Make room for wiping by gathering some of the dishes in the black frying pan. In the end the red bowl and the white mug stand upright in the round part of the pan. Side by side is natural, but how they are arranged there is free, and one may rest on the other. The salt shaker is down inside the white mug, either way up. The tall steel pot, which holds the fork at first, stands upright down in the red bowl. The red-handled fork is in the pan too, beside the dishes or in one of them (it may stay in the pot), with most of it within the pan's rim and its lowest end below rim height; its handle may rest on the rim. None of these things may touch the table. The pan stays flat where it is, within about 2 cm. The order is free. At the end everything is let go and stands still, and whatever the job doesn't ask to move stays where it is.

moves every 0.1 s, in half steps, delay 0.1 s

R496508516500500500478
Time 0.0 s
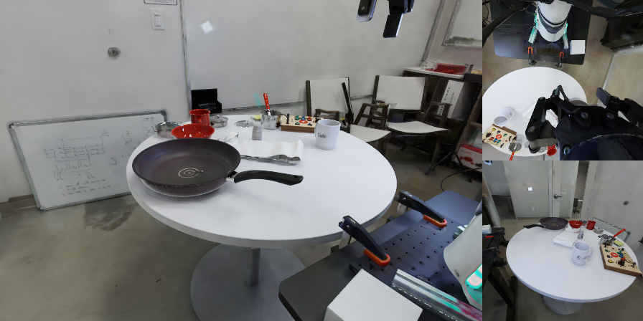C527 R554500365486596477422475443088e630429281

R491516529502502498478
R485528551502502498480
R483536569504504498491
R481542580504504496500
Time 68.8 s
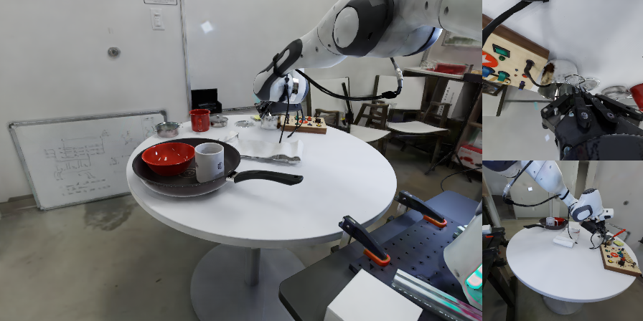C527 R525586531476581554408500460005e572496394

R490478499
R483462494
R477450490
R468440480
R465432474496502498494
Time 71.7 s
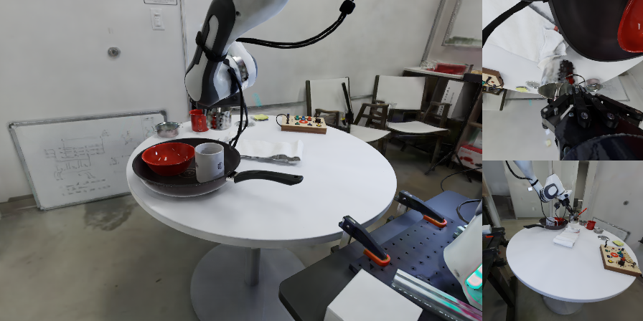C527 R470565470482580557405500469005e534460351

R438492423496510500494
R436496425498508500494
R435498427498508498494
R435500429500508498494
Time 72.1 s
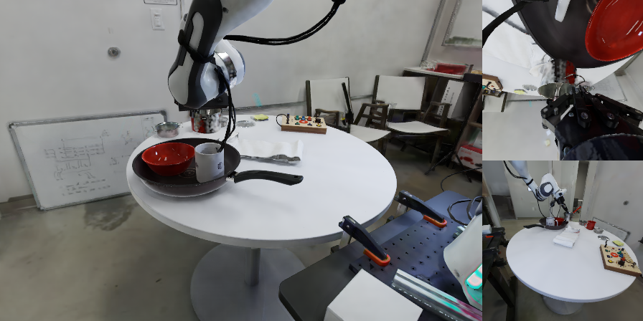C527 R461563457483581556404499472005e531460341

R433500429500508498494
R431502428500508498494
R431504430500510498494
R429506432500510498494
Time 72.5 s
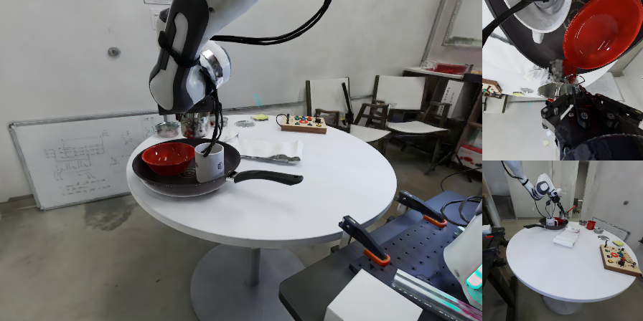C527 R453563446484581556403500474005e528460331

R425510434502508498494
R422516435502508498494
R424530440502508498494
R428542442504508498494
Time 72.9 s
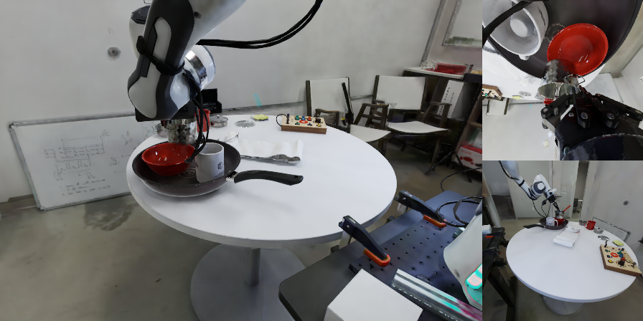C527 R444564434486582556403499477005e525463324

R442560464504506498494
R456568481504506498494
R468558497504506498494
R472552503
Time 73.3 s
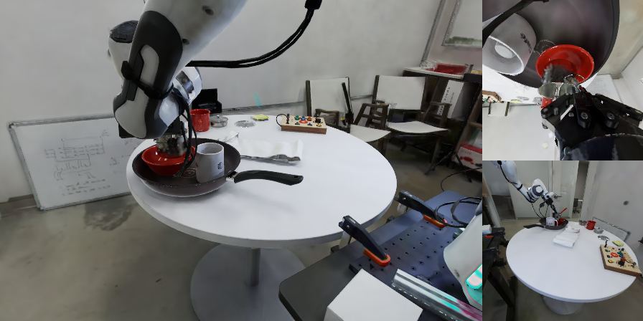C527 R439572427488581557402500478005e523469320

R472544503
R472540503
R471530505
R472528503
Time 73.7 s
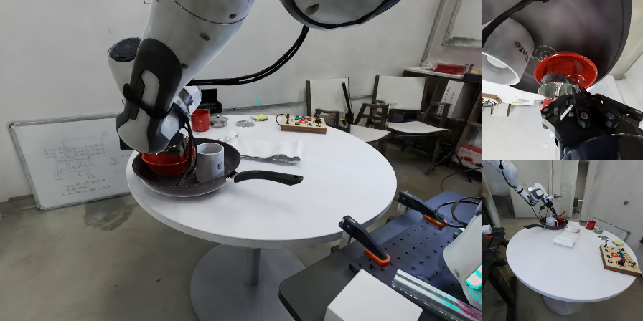C527 R440578427489581558402502480005e521474320

R470526503
R470528501
R470528499
R470530499
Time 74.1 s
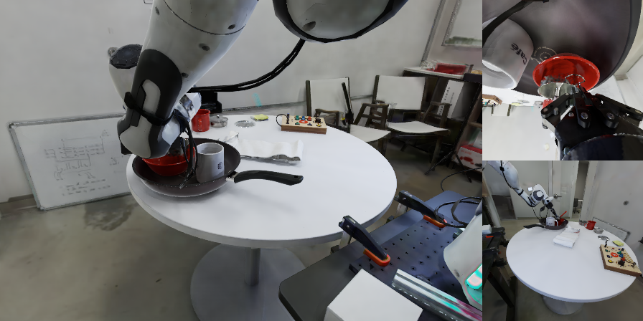C527 R440580428490581558402502480005e521477320

R470530499
R470526499
R470520499
R470516497
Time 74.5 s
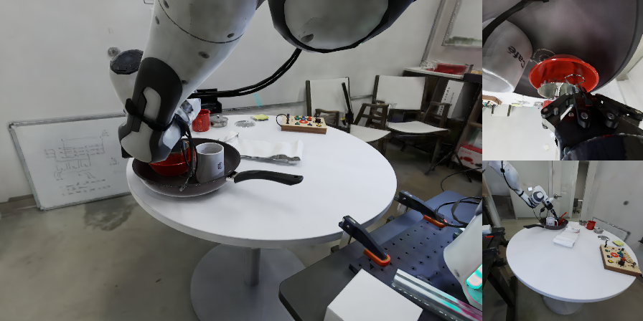C527 R440582428490581558402503480005e520478320

R470514497
R472510497
R478506498
R486502499
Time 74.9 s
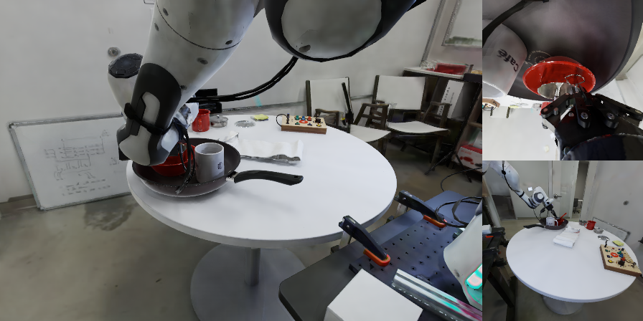C527 R437584428489581558402501480005e520480321

R494502497
hold
R502502496
R504502496
